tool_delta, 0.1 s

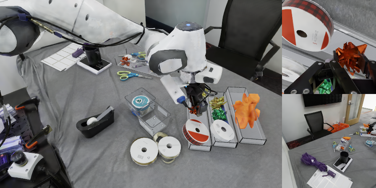R 184 552 497, 19 98 -4, -23 8 97, 39. Camera 619, -4 67 74, 100 6 0

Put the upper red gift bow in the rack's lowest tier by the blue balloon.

R492499521499499499501
